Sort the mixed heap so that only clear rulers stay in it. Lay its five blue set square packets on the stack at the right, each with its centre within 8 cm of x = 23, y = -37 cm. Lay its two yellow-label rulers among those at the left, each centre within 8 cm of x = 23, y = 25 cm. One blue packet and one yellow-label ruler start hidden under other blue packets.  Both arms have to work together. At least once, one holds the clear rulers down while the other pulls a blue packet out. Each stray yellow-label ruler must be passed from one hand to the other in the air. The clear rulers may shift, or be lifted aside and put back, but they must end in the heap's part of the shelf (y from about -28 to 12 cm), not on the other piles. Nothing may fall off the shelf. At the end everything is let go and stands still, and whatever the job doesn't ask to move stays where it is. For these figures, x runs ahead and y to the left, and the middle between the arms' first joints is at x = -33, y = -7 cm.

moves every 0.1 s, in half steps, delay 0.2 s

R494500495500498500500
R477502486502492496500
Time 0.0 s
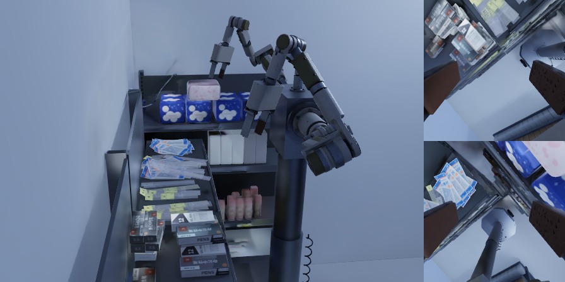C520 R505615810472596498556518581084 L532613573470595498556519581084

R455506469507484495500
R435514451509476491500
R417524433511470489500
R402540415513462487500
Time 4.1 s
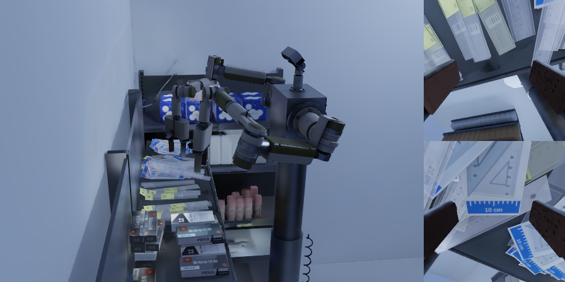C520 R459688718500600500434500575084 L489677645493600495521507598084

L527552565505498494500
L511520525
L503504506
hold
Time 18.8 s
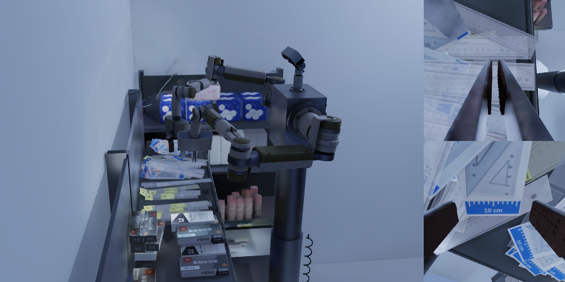C520 R459689718500600500434500576084 L480688698494587550599501510005

R500504500 L500504498
R502506500498502498500 L502504498
R502506500 L500504498
R500504500 L500504498
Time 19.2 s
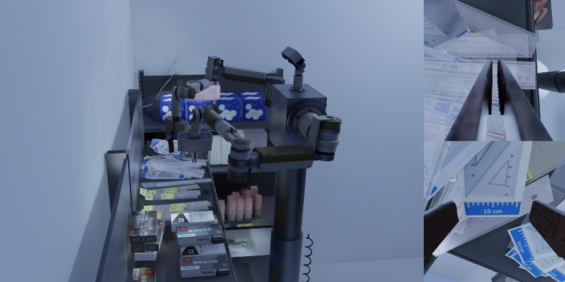C520 R459690718500600499435500576084 L480688697494587550599501510005

R500504500 L500504498
R500506500 L500504498
R500504500
R500504500
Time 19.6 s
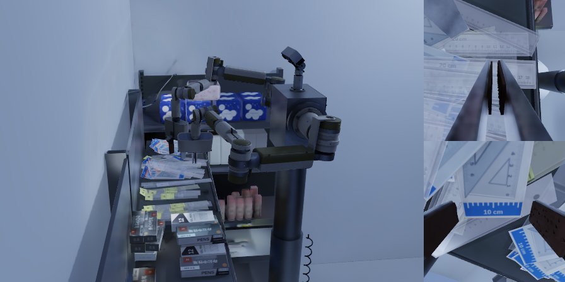C520 R459691718501600499435501576084 L480689697494587550599501510005

R500504500 L500502500
R500504500 L500504500
R500506500 L500504500
R502506500498500500500 L500504500
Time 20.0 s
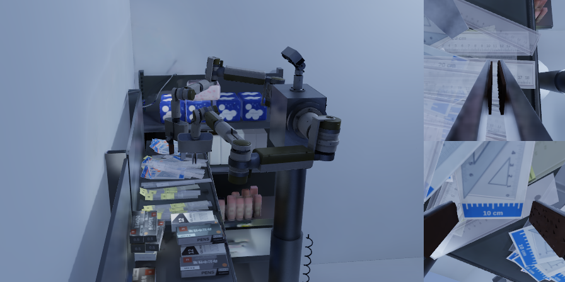C520 R459691718501600499435501576084 L480690697494587550599501510005

R502506500
L500504498
L500506498
L500506500
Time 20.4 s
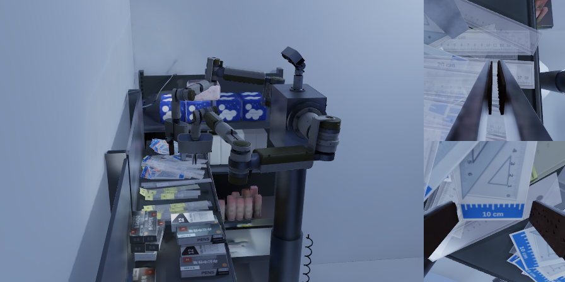C520 R459692718501600498435502576084 L480690697494587550599501510005

L500504500
L500502500
hold
hold
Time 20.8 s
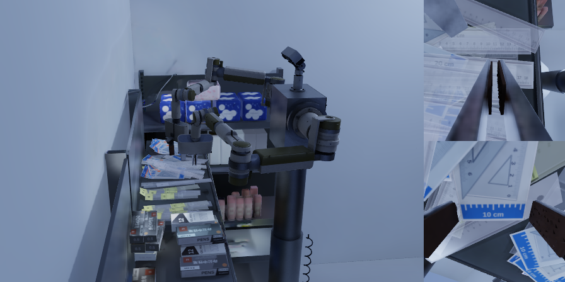C520 R459692718501600498435502576084 L480691697494587550599501510005

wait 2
R500500500496500496500
R498500502491500493500
R496500504491500493500
R497500506491500491500
R498502502493500493500
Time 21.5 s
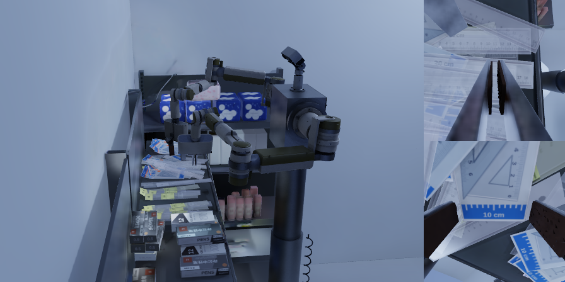C520 R459693718503600495435506576084 L480691697494587550599501510005

R498502502494500495500
R500504500
R500504500
R500504500
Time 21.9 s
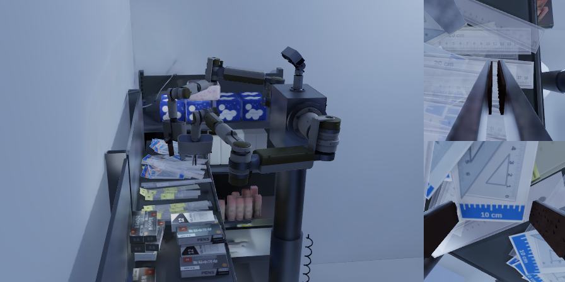C520 R458693719508599490436512576084 L480691697494587550599501510005

R502502498
R504500496
R500500500
R500500500
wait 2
R502500498
R502500496502500500500
R502498496
R502498496
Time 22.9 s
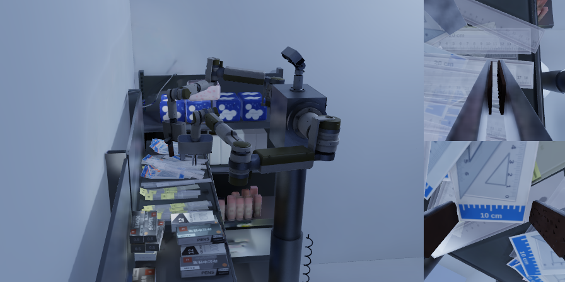C520 R458693718508599490436512576084 L480691697494587550599501510005

R502500498
R504502496502500502500
R504500496
R502502496504500504500
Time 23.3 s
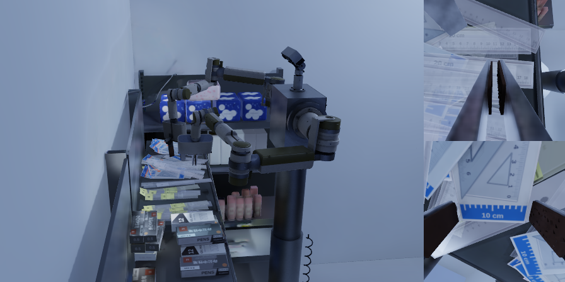C520 R459693718507599491436511576084 L480691697494587550599501510005

R500504498506500505500
R502504498508500505500
R502504498507500507500
R500504498507500507500
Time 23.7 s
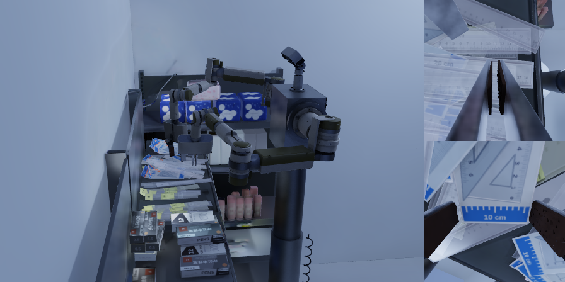C520 R459694717504600495436506576084 L480691697494587550599501510005

hold
hold
hold
hold
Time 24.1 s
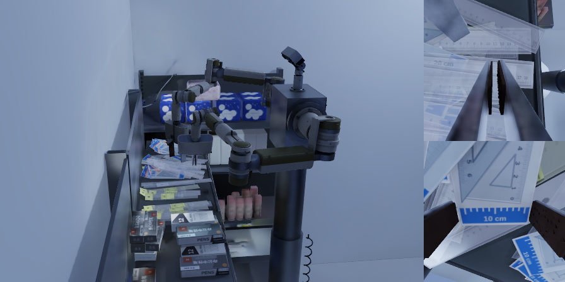C520 R459694717500600498436502576084 L480691697494587550599501510005

R502502500
R500504500
R500502500
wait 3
R500500500500498500490
R500500500500500500490
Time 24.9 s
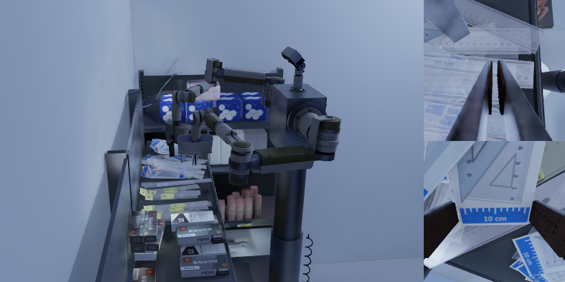C520 R459695717500600498436501577084 L480691697494586550599501510005

R500500500500500500494
R500500500500500500494
R502502500500500500494
R500500500500500500504
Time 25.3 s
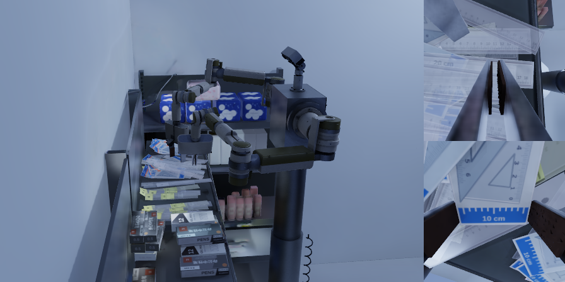C520 R459695717500600498436501577080 L480691697494586550599501510005

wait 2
R504498502500500498500
R507494507502500496500
R513494511
R518496516
R520498518
R520498518502500498500
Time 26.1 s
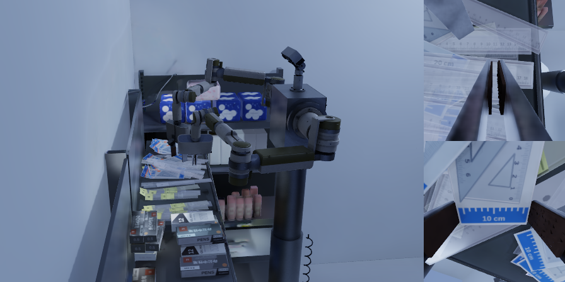C520 R462694719502600499435502576080 L480691697494586550599501510005

R513498513
R513496511
R518496516
R514498516
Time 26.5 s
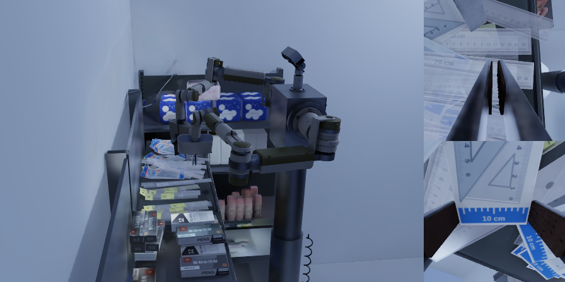C520 R465694722503600500435502576080 L480691697494586550599501510005

R516498516500500498500
R520496518
R520496518
R520496518502500498500
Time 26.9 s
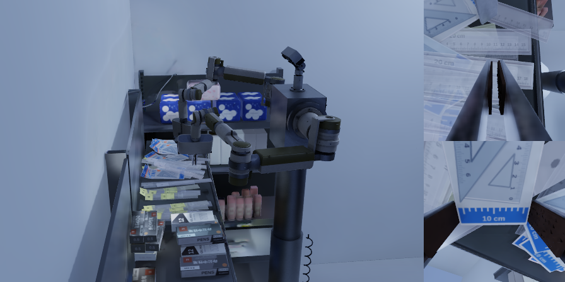C520 R470693726504600500436502577080 L480691697494586550599501510005

R520496518
R518496518
R520496520
R522496518502500498500
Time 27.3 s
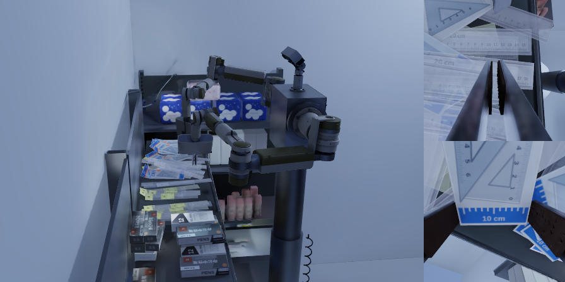C520 R474693729505600501436502577080 L480691697494586550599501510005

R520498518
R520498518
R520496520
R520496518502500498500
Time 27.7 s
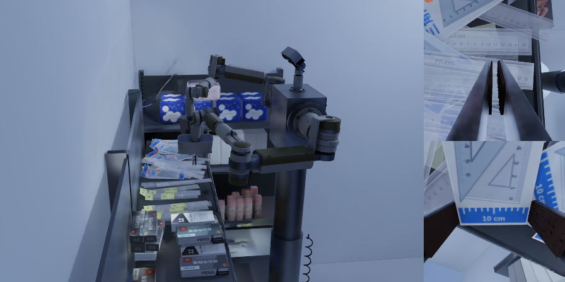C520 R479692733506600502436502577080 L480691697494586550599501510005

R511498511
R513498511
R518496516
R520496518500500498500
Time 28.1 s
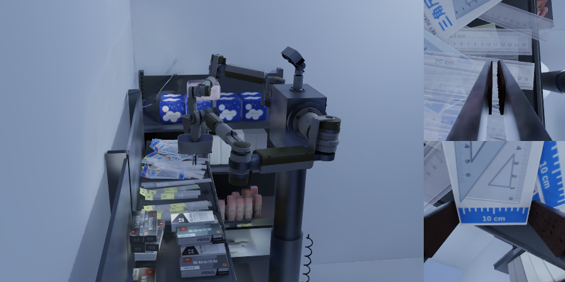C520 R482692736507600503436502577080 L480691697494586550599501510005

R515498514
R515498514
R520496518502500498500
R522496520
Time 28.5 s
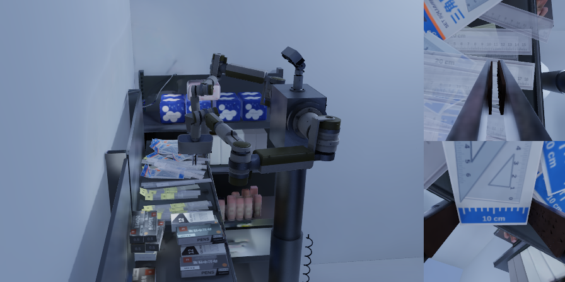C520 R485692739507600503435502576080 L480691697494586550599501510005

R516496516
R515496514
R515496514
R515496514
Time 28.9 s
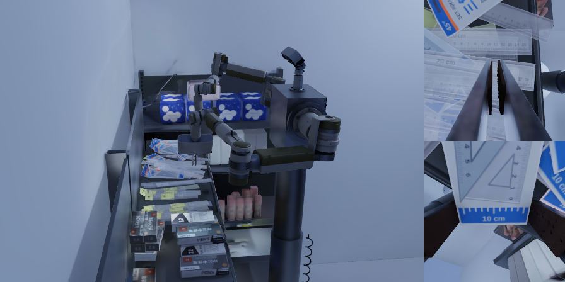C520 R490691743508600504435502576080 L480691697494586550599501510005

R513496511
R511496511
R509498509
R511474511493500509500
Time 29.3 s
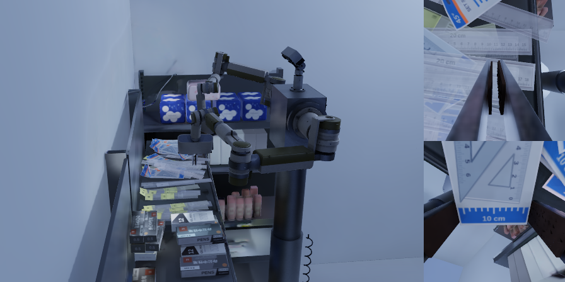C520 R492690745508600504435502576080 L480691697494586550599501510005

R515448514486500517500
R507462511491500513500
R500488504
hold
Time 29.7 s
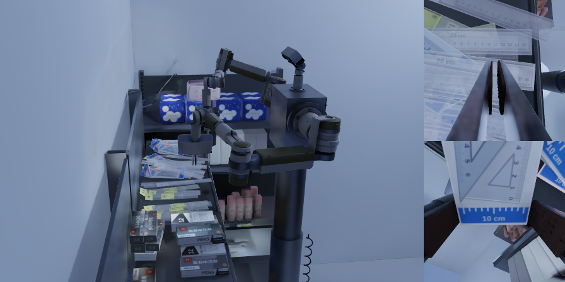C520 R496684748501600499435502576080 L480691697494586550599501510005

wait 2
R466504514500522500500
R394514555502568502500
R349528596506600503500
R381532594506582501500
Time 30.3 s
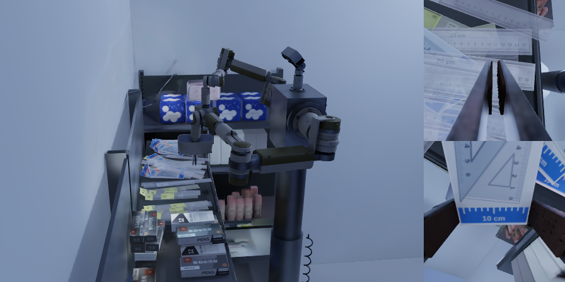C520 R485685752499600499454501589080 L480691697494586550599501510005

R451518547502536500500
R491504509500506500500
hold
hold
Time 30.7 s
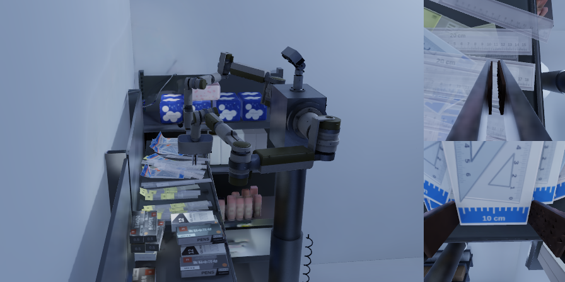C520 R470688764499600501489498599080 L480691697494586550599501510005

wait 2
R500502500
R500504500
R500506500
R500506500
R500506500
R500506500
R500504500
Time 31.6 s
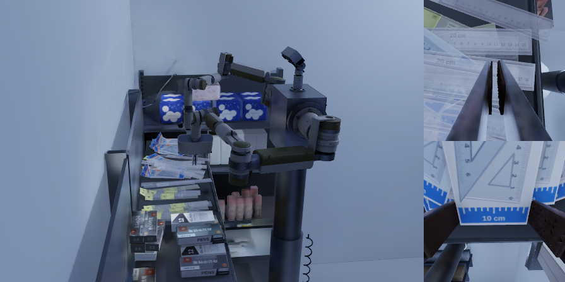C520 R470689764499600501489498599080 L480691697494586550599501510005

R502504500
R502506500
R500506500
R500506500
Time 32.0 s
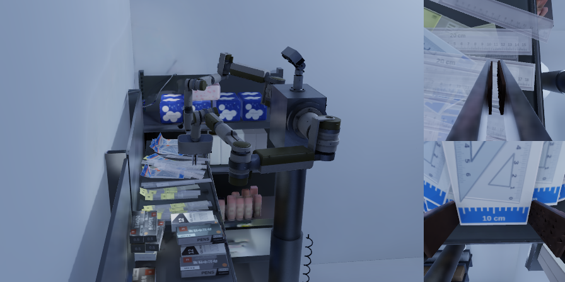C520 R470690764499600502489498599080 L480691697494586550599501510005

R500504500
R500504500
R500504500
R500506500
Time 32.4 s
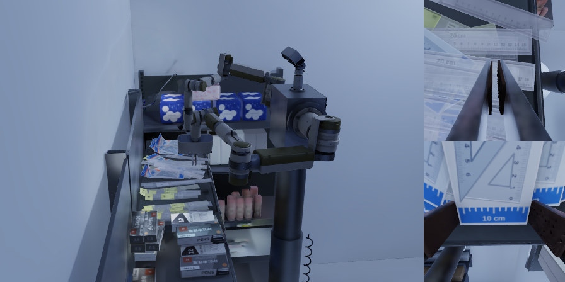C520 R470691764499600502489498599080 L480691697494586550599501510005

R500506500
R500506500
R500506500
R500504500
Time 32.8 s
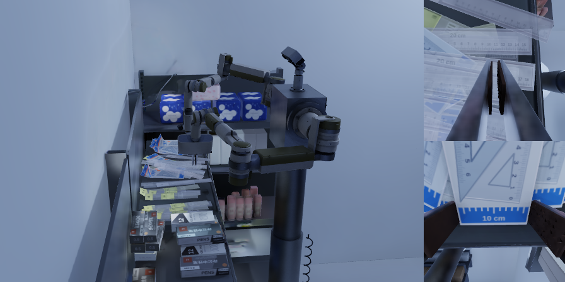C520 R470692764499600502489498599080 L480691697494586550599501510005

R500500500
hold
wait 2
R500498500500500500514 L500496500
L500492500
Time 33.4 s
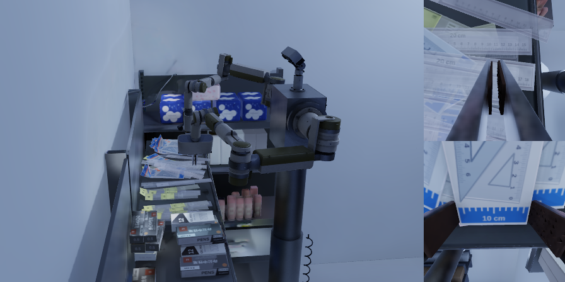C520 R470693764499600502489498599080 L480691697494586550599501510005

R500488500 L500486500
R500478500 L500484500
R498470500 L500472500
R500464500 L500460500
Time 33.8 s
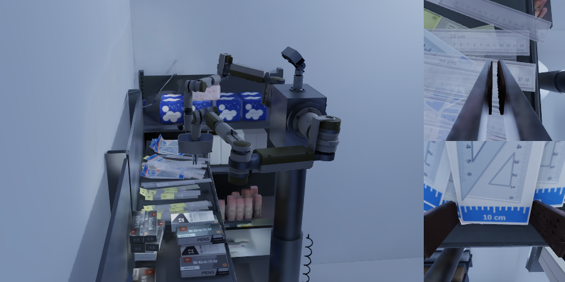C520 R470691764499600501489499599083 L480690697495586550599500510005

R500460500 L498444500
R498456500 L498432500
R498474500 L498456500
R498492498 L498488500
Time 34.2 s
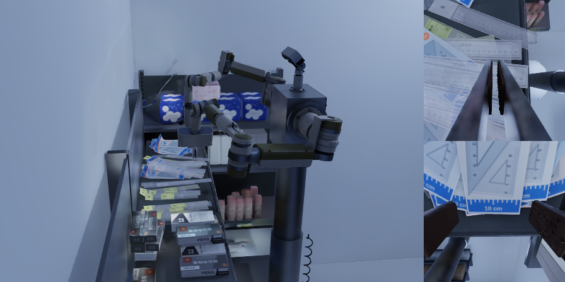C520 R470684764499600501489499599083 L480680697495586550599500511005

hold
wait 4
L500504500498494496500
L500506500495488491500
L502510502493484489500
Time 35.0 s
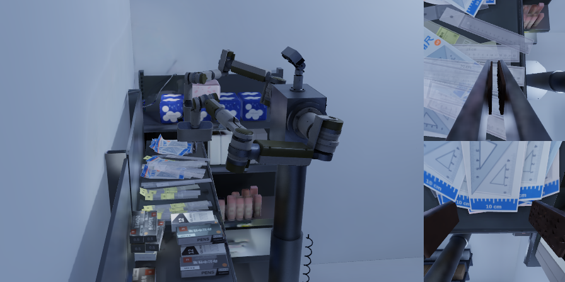C520 R470682764498600501489499599083 L480676696494587550599500512005

L502512502493478487500
L502514500492474485500
L500516500490470483500
L500518502488466483500
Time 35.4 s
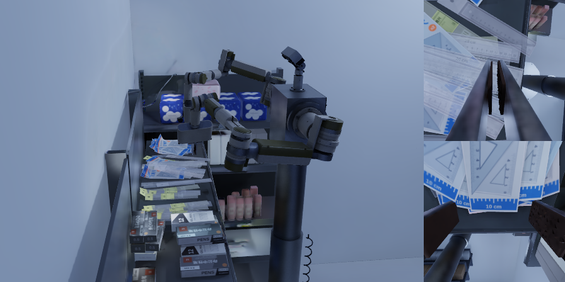C520 R470682764498600501489499599083 L480679696495590544595491529005

L502518500486462482500
L504518500486460482500
L504518500484458482500
L504516500484456484500
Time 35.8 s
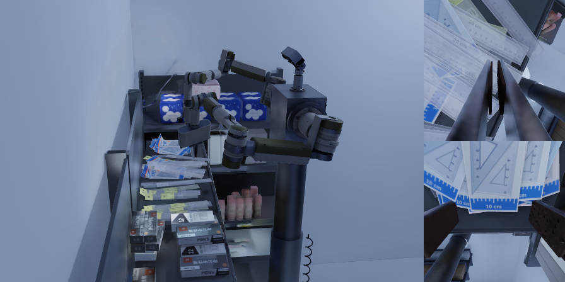C520 R470682764498600501489499599083 L480682696497594535583484553005

L504514502483454486500
L504514500483454488500
L506514501485456490500
L506512499485456490500
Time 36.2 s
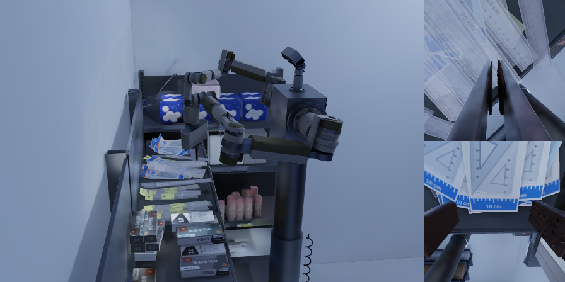C520 R470682764498600501489499599083 L480686695498598522558483580005

L506510499485458492500
L506508501487462495500
L504506500488464497500
L504504498488468499500
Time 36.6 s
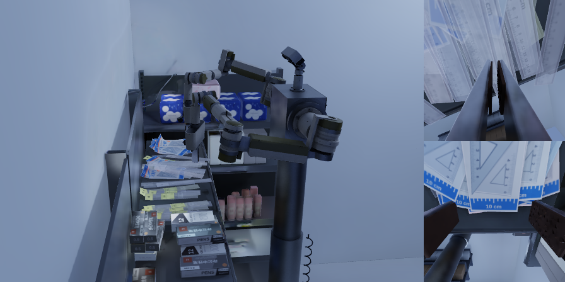C520 R470682764498600501489499599083 L482688695499599510527490596005

L504504498490472499500
L504502500492478499500
L504502500494484499500
L502502502498492500500
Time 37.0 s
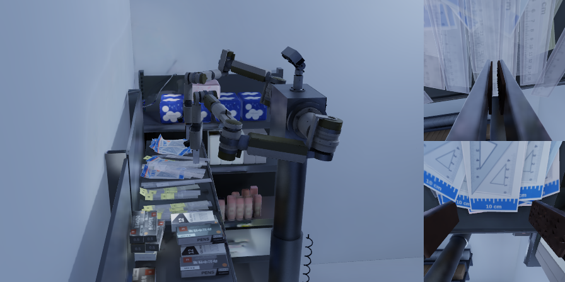C520 R470682764499600501489499599083 L482689694499600502504498600005

hold
hold
hold
hold
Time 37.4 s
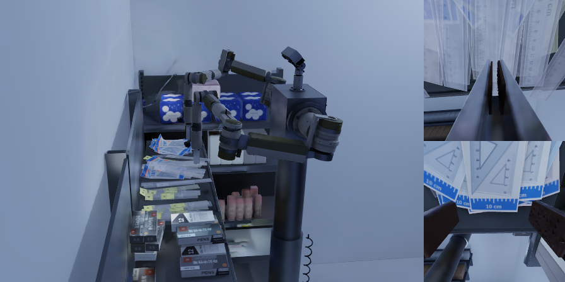C520 R470682764499600501489499599083 L483689694499600500499500600005

hold
L512500501500500500540
L522500502500500500540
L524500501498500500536
L520498502500500500516
L520498502
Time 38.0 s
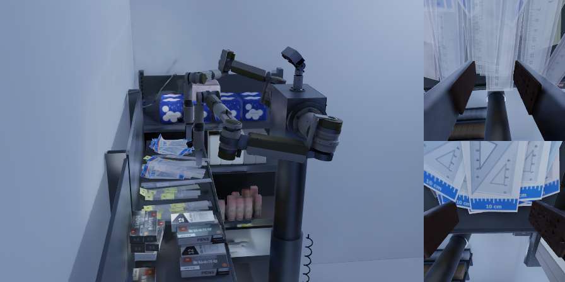C520 R470682764499600501489499599083 L486690695499600500499500600050

L518500502
L516500502
L514500501
L512500501
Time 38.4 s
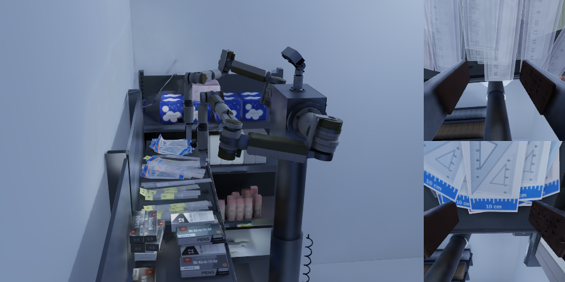C520 R470682764499600501489499599083 L491690695500600500499500600060

L510500501
L508500501
hold
hold
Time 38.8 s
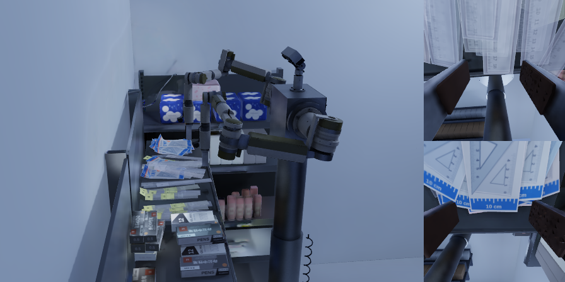C520 R470682764499600501489499599083 L493690696500600500499500600060

L500504500
L500506500
L500506500
L500506500
L500506500
